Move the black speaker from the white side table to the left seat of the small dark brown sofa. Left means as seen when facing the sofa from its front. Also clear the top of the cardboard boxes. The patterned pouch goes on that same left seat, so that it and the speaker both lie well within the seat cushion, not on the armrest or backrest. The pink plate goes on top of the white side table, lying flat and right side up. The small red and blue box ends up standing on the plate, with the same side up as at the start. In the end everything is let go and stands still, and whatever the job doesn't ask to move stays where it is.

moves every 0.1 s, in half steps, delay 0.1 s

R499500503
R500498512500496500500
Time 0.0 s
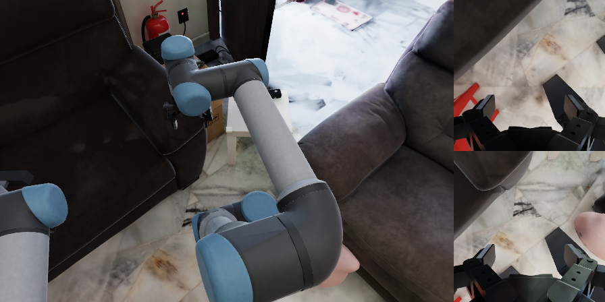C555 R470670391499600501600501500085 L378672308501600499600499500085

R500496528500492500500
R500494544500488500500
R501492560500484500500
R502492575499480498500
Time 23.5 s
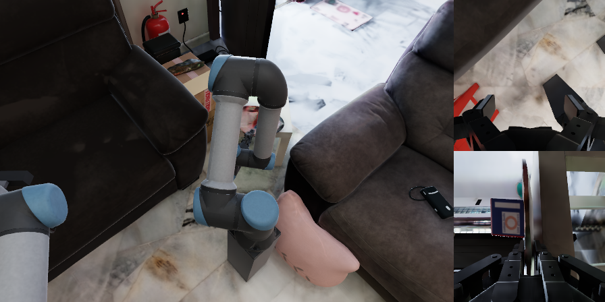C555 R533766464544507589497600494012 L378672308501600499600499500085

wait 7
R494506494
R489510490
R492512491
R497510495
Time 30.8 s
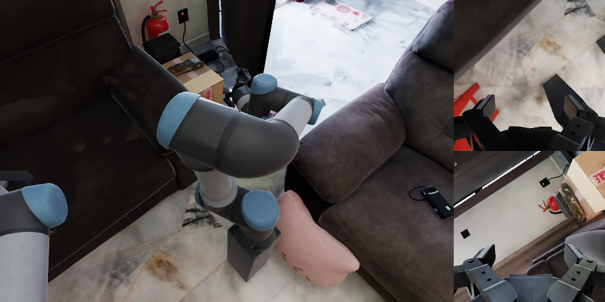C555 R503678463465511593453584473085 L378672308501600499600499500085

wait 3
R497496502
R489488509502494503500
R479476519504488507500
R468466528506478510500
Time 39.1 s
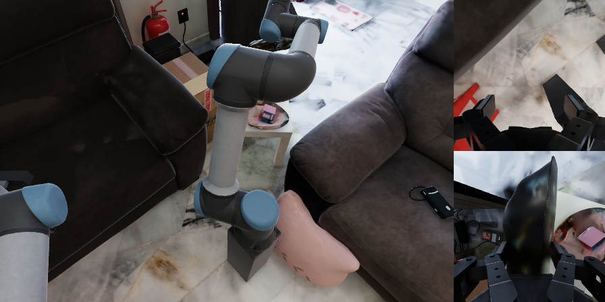C555 R555677517506592538530535411052 L378672308501600499600499500085

R520482467
R506490490
R501494497
R501494497
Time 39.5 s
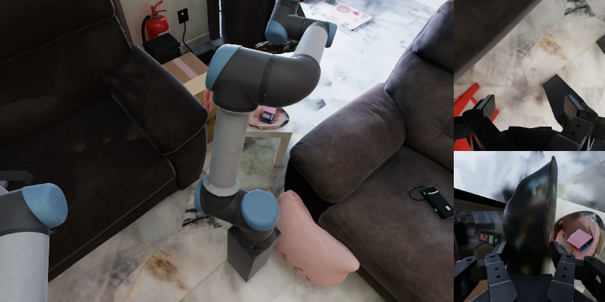C555 R557676513507592538530535411052 L378672308501600499600499500085

R502492499
R501492497
R501494497
R500496500
hold
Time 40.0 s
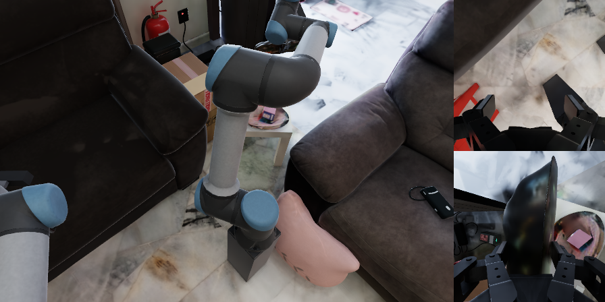C555 R557675513507592539530535411052 L378672308501600499600499500085

R513500495500504500490
R551504477500510500490
R608506451500522500490
R663506418500532500490
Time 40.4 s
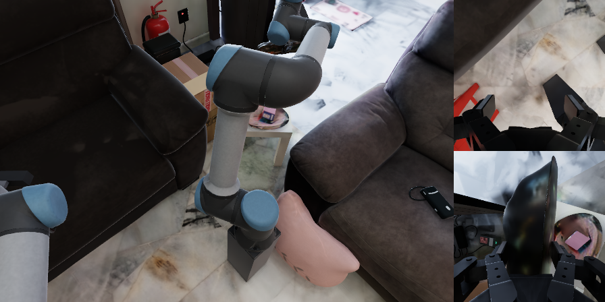C555 R565675510509592538525535410052 L378672308501600499600499500085

R703510383500542500490
R727512346500550500490
R737516312500556500490
R654510368500538500490
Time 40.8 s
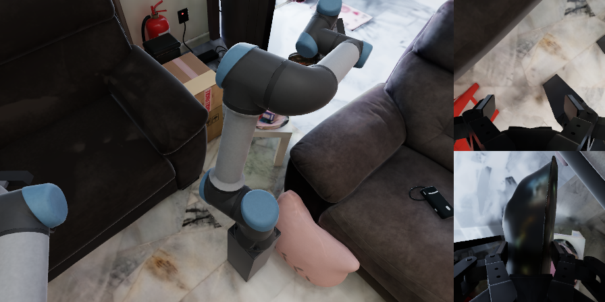C555 R604678484519592534497535406052 L378672308501600499600499500085

R649514347500540500490
R651518311500546500490
R633516331500542500490
R615514321499542498490
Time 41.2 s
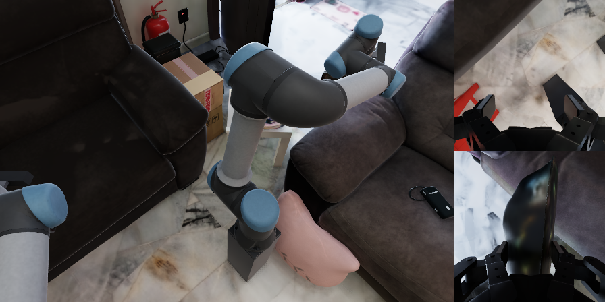C555 R632680453528592528472535411052 L378672308501600499600499500085

R608520297500546500490
R594518317500542500490
R574518322500540500490
R558522315499542498490
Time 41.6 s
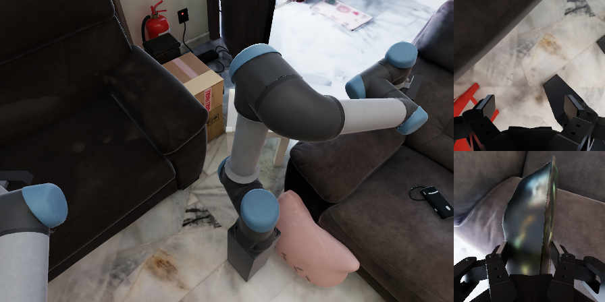C555 R646683425533592521453535419052 L378672308501600499600499500085

R564530254500554500490
R538526285500548500490
R519522324500540500490
R507518370500530500490
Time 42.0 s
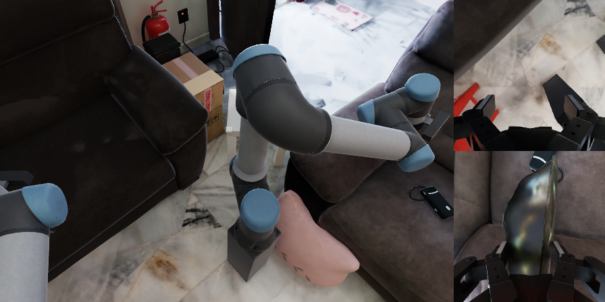C555 R655688384538592509431535437052 L378672308501600499600499500085

R502512420500520500490
R500504465500508500490
R499502491
hold
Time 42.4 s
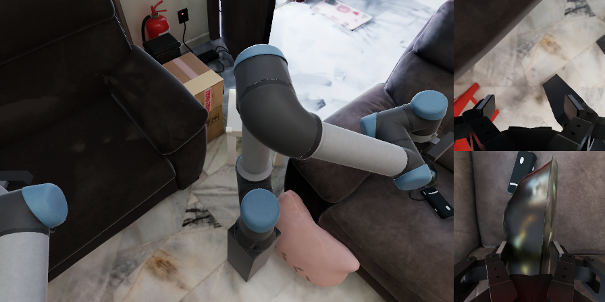C555 R655689375539592507426535443052 L378672308501600499600499500085

hold
hold
R516518484
R552566442500498500490
R587630384499494503490
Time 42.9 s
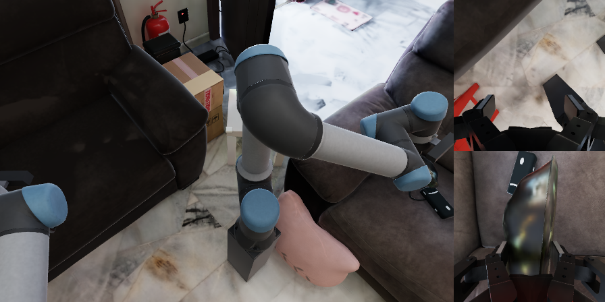C555 R658692372539592507426536443052 L378672308501600499600499500085

R602682333499490503490
R585696313501488502490
R555678329500490500490
R525626381500494500490
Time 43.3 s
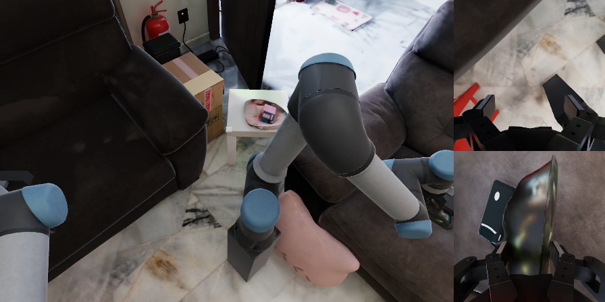C555 R674724341538592509430535438051 L378672308501600499600499500085

R507562445
R501520486
R498506501
R498504501
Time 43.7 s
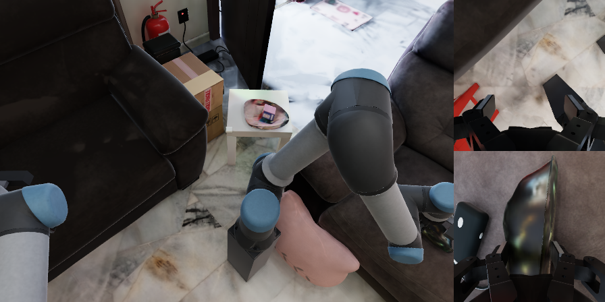C555 R675732334538592509430535437051 L378672308501600499600499500085

R498504501
R498504501
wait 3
R500504500500498500534
R500506500500498500534
R496494498500500500534
R492480498500502500527
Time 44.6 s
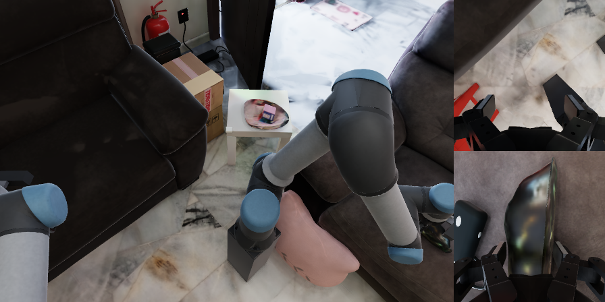C555 R675732334538592510431535437071 L378672308501600499600499500085

R488468495500500500514
R486466496
R488466495
R488466495
